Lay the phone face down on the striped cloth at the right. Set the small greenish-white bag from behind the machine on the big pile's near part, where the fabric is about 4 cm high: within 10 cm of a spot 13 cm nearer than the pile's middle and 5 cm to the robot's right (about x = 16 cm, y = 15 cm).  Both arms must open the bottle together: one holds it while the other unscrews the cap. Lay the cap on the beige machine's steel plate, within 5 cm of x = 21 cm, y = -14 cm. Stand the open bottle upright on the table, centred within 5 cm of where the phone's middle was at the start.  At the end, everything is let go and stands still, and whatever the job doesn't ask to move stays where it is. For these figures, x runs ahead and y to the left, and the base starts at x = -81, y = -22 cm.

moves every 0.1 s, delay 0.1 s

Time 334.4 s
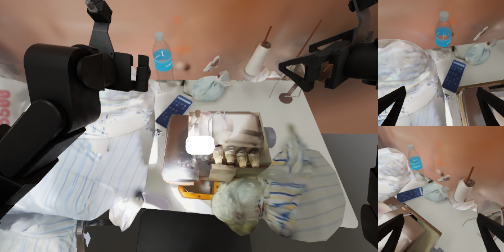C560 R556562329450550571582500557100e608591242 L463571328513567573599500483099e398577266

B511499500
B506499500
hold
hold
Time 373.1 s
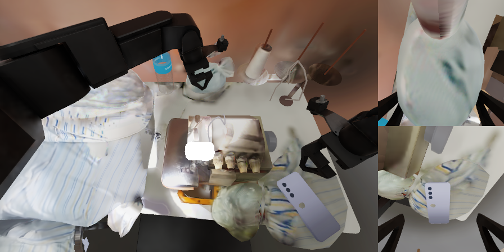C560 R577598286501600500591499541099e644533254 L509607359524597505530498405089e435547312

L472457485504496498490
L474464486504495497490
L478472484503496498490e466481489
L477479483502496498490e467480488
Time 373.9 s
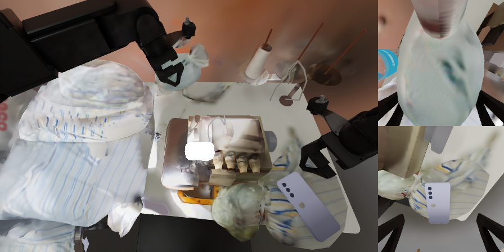C560 R577598286501600500591499541099e644533254 L486592348523597512546500411089e407540302

L475488479501495498490e471482481
L471491479502495501490
L474488479503494500490
L476489478502495500490
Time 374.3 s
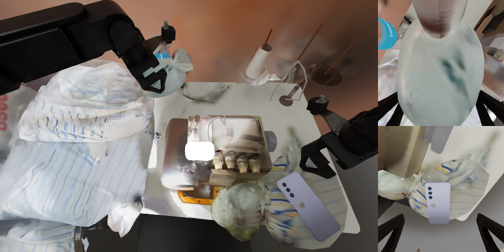C560 R577598286501600500591499541099e644533254 L475591340523596514555499416089e396537294

L475493476501495499490
L475494475501494499490e475487474
L475493477501494499490e476485474
L474494475501495500490
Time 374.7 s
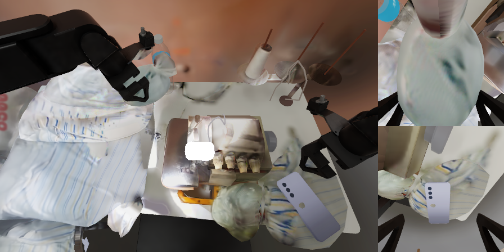C560 R577598286501600500591499541099e644533254 L465591331521596516562499422089e387534284

L475493477502494499490
L475496475501494500490
L476499474500493500490
L477498474501493499490
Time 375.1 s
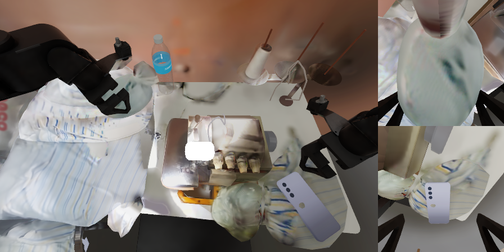C560 R577598286501600500591499541099e644533254 L454591322519596518570499428089e379530273

L477498475501494500490
L476499474501494500490
L477499474502494499490
L476500473501493500490
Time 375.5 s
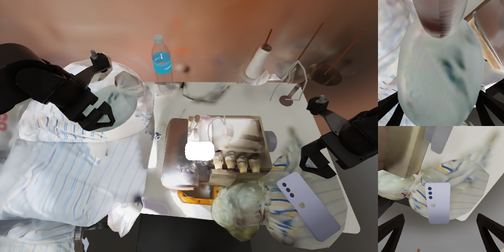C560 R577598286501600500591499541099e644533254 L445592312519596520576499435089e373527262

L475500474500493501490
L477501473500494500490
L476502473500493500490
L475504473500493501490
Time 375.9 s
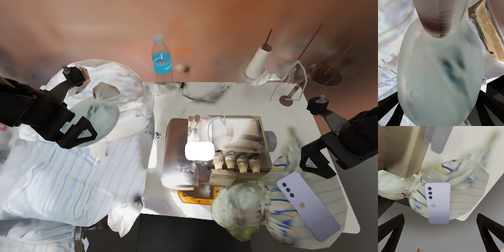C560 R577598286501600500591499541099e644533254 L435593303516596523582499443089e369521249

L477505473500493500490
L477505473499493500490
L476507473499493501490
L477510473499493500490
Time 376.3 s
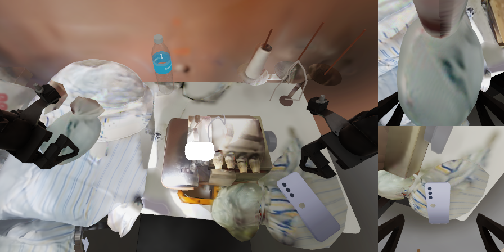C560 R577598286501600500591499541099e644533254 L425596294514596525588500452089e367514237

L479511473498494500490
L479516477499494501490
L480522481500494501490
L480524481498494501490
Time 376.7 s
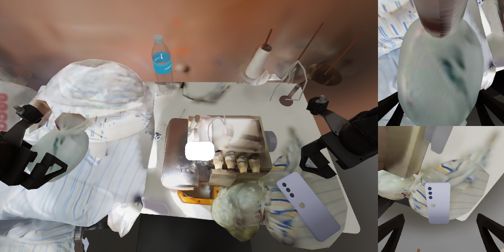C560 R577598286501600500591499541099e644533254 L419602285514596526591498459089e367509231

L483528489499495502490
L488531496500497502490
L494533498
L500521501
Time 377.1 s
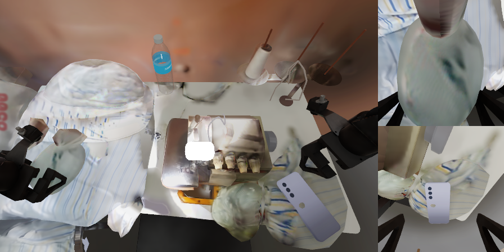C560 R577598286501600500591499541099e644533254 L414613280511596525593499464089e367511234

L498516502
L497515503
L499518501
L500514502
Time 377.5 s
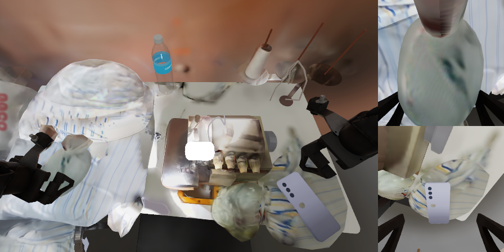C560 R577598286501600500591499541099e644533254 L414620280511596525593498464088e367516238

L499511502
L499509503
L499509502
L500507502
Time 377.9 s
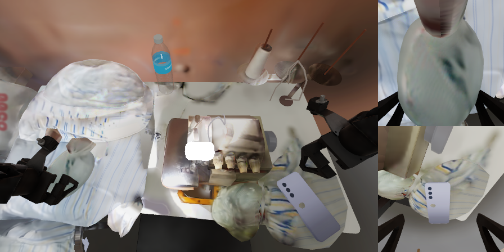C560 R577598286501600500591499541099e644533254 L414624280511596525593498465088e367519241

L499507502
L499507503
L499506502
L498505501
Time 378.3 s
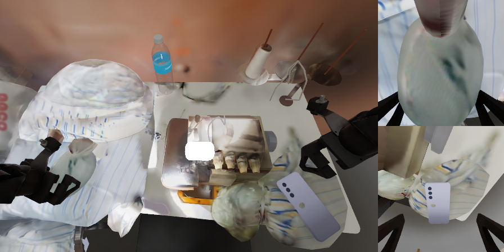C560 R577598286501600500591499541099e644533254 L414626280512596525593498464088e367521242

L498504500
L498504500
L498504500
L498504500
L498504500
L498503500
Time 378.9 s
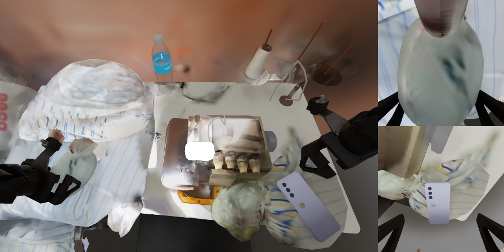C560 R577598286501600500591499541099e644533254 L414627280511596525593498464088e367521242

L498502500
L498502500
L498502500
L498502500
L498502500
L498502500
L499502500
L498502500
L498501500
L498501500
R497488509 L498501500500500501514
R495476519 L498501500500500501512
R493477524503500501500 L499501500500500500511
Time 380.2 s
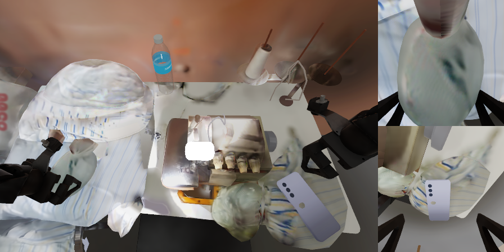C560 R577596286501600498591500542099e643533255 L414627280511596525593499464092e367522243

R494478526503501501500
R496476523e495483518
R494470531504501501500e494474521
R494468534503501499500 L498488497
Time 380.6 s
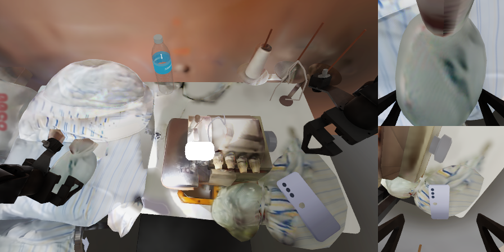C560 R574586294500600499591501542099e642529261 L414628280511596525593499464098e367521242

R489469533 L497476494
R483471537 L497465494
R483476534503502499500 L500459497
R482485525 L504460501504500499500
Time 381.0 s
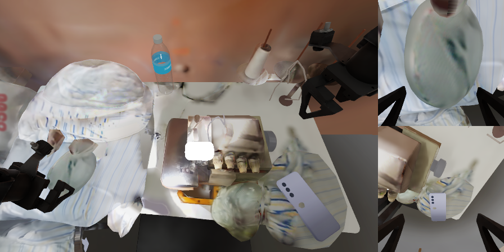C560 R569574306499600501591500541099e637518273 L411621276510597522593499464099e367516238

R480488524500502499500e479481530 L508459506506500498500
R477487527502503499500 L514457511508500497500
R476489526 L515457514509500497500
R475492524500502500500 L522465520511500495500
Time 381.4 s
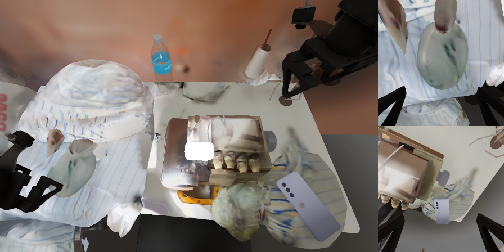C560 R560569315500600502592500539099e628512284 L412609277510596528594500465099e367507230

R474492524500503500500e472481526 L526472527514500495500
R472492524501502500500e470477526 L529475530515500495500
R475490526503502498500 L535478531514501494500
R473494524501503500500 L536480532514502493500
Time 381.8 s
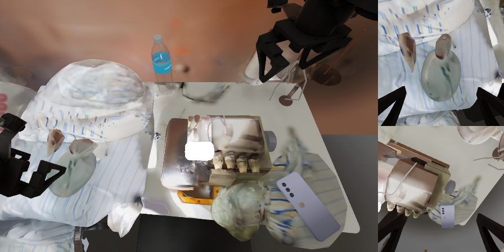C560 R549566323499600502593500538099e618507295 L418600286511590543595503469099e367507229

R473496523500503500500 L535481531514502493500
R472494524501503500500e468482519 L532483531514501494500
R472492524501503501500e467478517 L534483532514501494500
R475489527503503499500 L535484531514501494500
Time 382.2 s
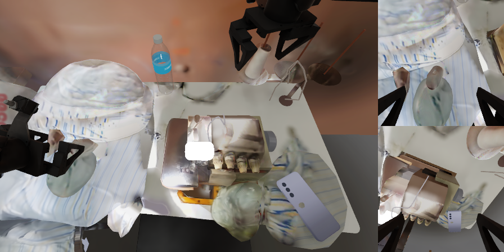C560 R537565330498600502593501535099e607504303 L427597297515580558596503471099e367515238

R486495517501503499500 L534483531515501494500
R496500508 L533484531515502494500
R502501502e495484498 L532485530514502494500
R503500503e495480497 L530487531513501495500e509533524
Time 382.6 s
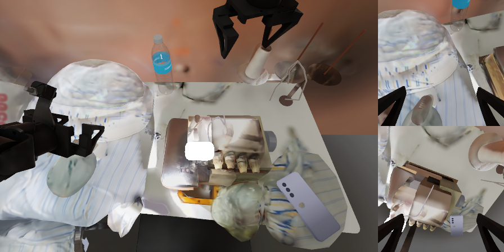C560 R531563334498600503594501534099e600500306 L438593309520567572596502472099e369526249

R505495506 L528488532513500495500e511535524
R501497504 L526493529512498495500
L525493530513499496500
Re496488498 L527494531512500495500
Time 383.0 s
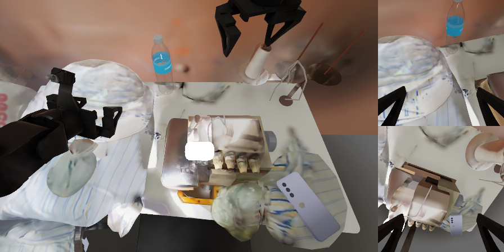C560 R533562336499600504594499533099e599495305 L448590321522552583596502473099e373538259

Re495486498 L524495532512499496500
R502498502 L514495521508499497500
R500497502 L514497520507499497500
L516496526510498497500
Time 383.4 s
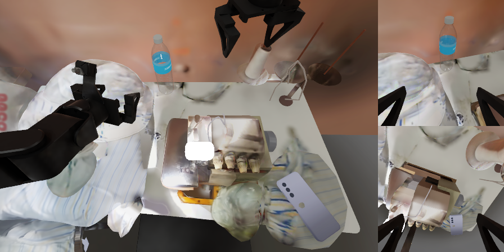C560 R533563336500600504594499533099e598493305 L456589331523539589597501474099e380548268

L524497533512499496500
L517498521507500497500e515521509
L511502521506499498500e513519506
L513505526508498496500
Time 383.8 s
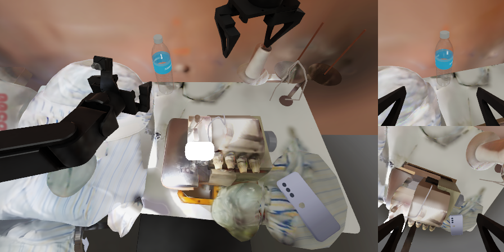C560 R533563336499600504594499533099e598493305 L463589340524527593597501475099e387556274

L519507534510498496500
L513504522506499498500
L504512519
L504517522503499499500
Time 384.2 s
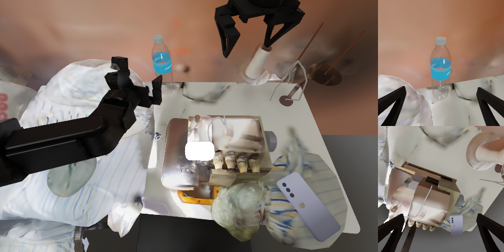C560 R533563335499600503594499533099e598493305 L469592349524517596597500476099e394564277

L504523526502497499500
L505518517
L501512513
L499510513
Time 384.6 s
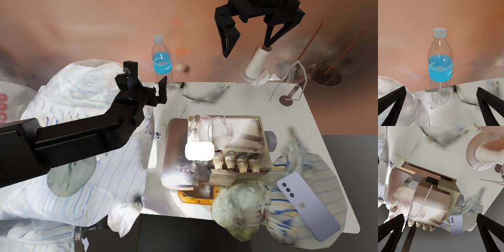C560 R533563335499600503594499533099e598493305 L471599356523515596597500477099e398568279

L501512513
L502511510
L501507509e506508498
L500505507e504507497
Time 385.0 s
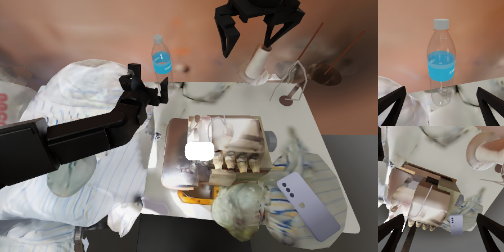C560 R533563335499600503594499533099e598493305 L471605360522515596597500477099e401570280

L500503506
L502502506
L502501507
L502501507
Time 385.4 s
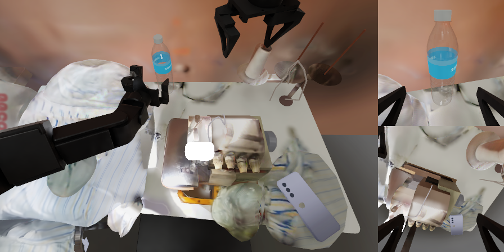C560 R533563335499600503594499533099e598493305 L471608362522515596597500478099e402572280

L501499505
L501497503
L501495502
L502495502
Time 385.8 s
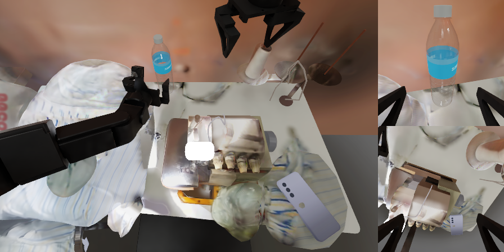C560 R533563335499600503594499533099e598493305 L471609363522515596597501478099e403572280

L501495502
L502497501
L502498500
L501498500
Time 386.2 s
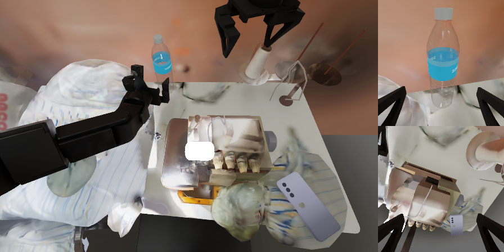C560 R533563335499600503594499533099e598493305 L472608363522515597598500478099e404572281

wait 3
L504501514
L508502529
L505500531
L500495533503499501500
L499499529
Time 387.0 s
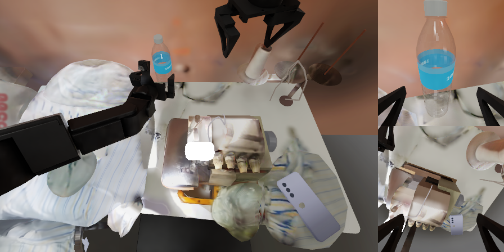C560 R533563335499600503594499533099e598493305 L476609370524515596597498476099e408573285

L499501528
L501498523
L499496520
L498496517
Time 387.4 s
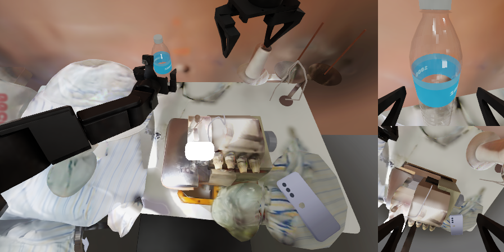C560 R533563335499600503594499533099e598493305 L477611378524515596597498476099e412573288

L498496515
L499495514
L499495513
L499494511e505500503
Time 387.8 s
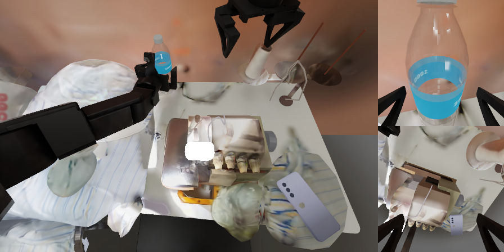C560 R533563335499600503594499533099e598493305 L477612381523515596597499477099e415573290

L499494511
L499495511
L499499507
L499496506
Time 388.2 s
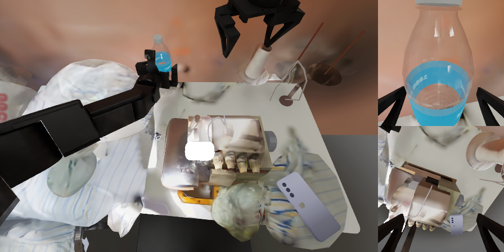C560 R533563335499600503594499533099e598493305 L478612384523515596597498477099e416573291

L499494505
L499494505
L499494505
L499494505
L500495504
L501496502
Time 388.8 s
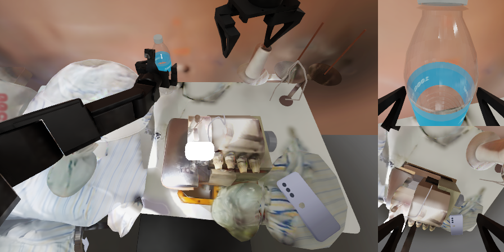C560 R533563335499600503594499533099e598493305 L477611385523514596597499477099e416573291

hold
hold
hold
L500499500500500500460
L500500500500500500460
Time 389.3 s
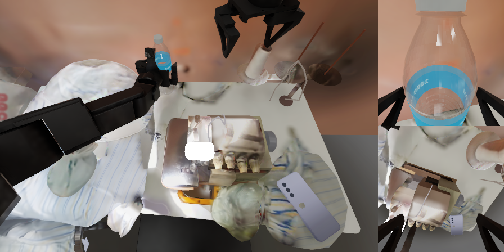C560 R533563335499600503594499533099e598493305 L477611385523514596597499477092e417572291

L500500500500500500460
L500500500500500500460
L500500500500500500460
L499500500500500500460
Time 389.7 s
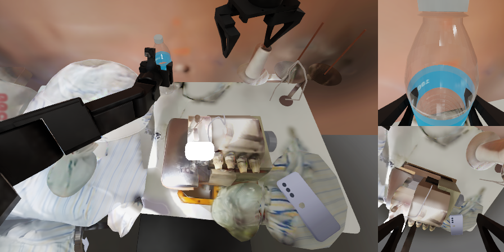C560 R533563335499600503594499533099e598493305 L477611385523514596597499477064e417572291

L500500500500500500460
hold
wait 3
R490503502499502500460 L502487495500502500490
R481506505499504500460 L504475489500504500490
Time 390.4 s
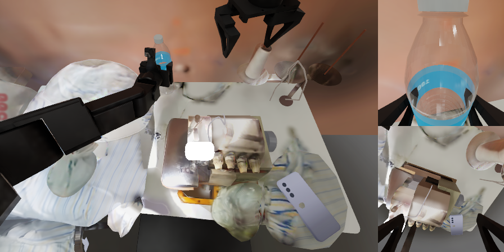C560 R532563336500600503595499532092e597493305 L478611385523514596597499477064e416572291

R471508506499504501463 L511474476501511499490
R469511505498504501484 L511482467501516500490
R478509504499503501500 L507496472500512501490
R477508505499504501500 L508500470500512501490
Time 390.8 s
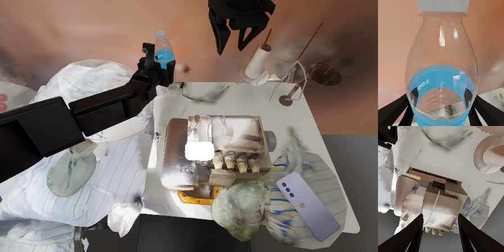C560 R523565338501600503596498527047e587494310 L481603378535513593593499464064e409569289

R473508506499505501500 L513502464499515500490
R477508504499503501500 L507503470499511500490e484500486
R476508502498503502500 L506504469499510500490e486501485
R474509506498506502500 L510506463498513499490
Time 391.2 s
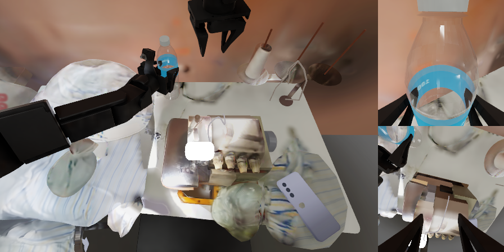C560 R515568340501600503597498523047e578497314 L486602368551513585586500449064e404566286

R477508505499504501500 L505503470499511500490
R475509503498503501500 L506506470499511501490
R474508505498505501500 L510508463499514501490
R478508505498505501500 L507507469498511500490
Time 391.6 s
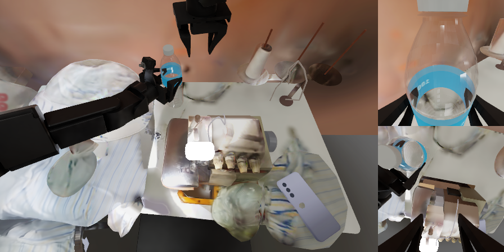C560 R506570343501600502599498517047e570500316 L490603358564513576576500435064e400565283

R477509502498503502500e480516505 L502513480498506500490
R479508504499504502500e481516504 L500519485499504500490
R479509506499505501500 L500525486498503501490e501510492
R484506501 L497522490497501502490e500509492
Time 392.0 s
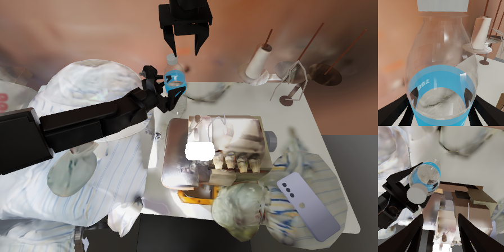C560 R498573345501600502599499511047e562504318 L492605351572511569569500428064e399565282

R488504503499502501500 L496514494
R490505503499503501500 L499503498
R490505503499503501500 L499503498
R488505499 L500503497
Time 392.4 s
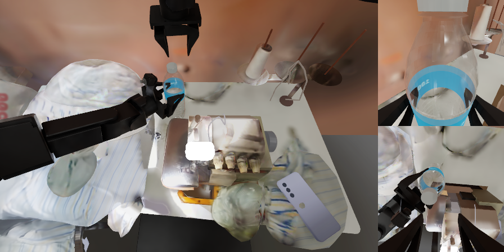C560 R494574346501600501600499508047e556505318 L491609350572514568569500428064e399567281

R490504500499501501500 L500504496
R491504501 L500504496
R491505501499502501500 L501505496499501499490
R491505500 L501506496
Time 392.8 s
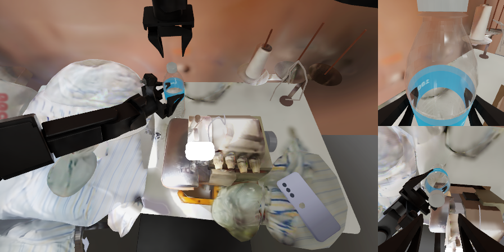C560 R491575347501600501600499507047e553506318 L491609350572514568569500427064e399567281

R494504499 L500506496
R497502499 L500505496
R499502499 L501504495
R499502499 L501504495
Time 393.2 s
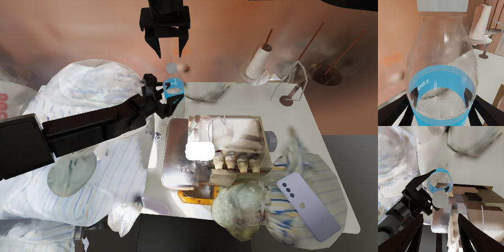C560 R489575347501600501600499506047e551506318 L491610350572514568568500427064e399567281

R499502499 L501504495
L501503496
L501500498
hold
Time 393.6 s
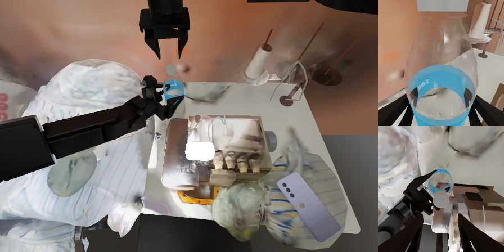C560 R489576347500600500600500506047e551507318 L491611349572514568568500427064e399567280

hold
R500509502
R501516503
R501518503
R501514502
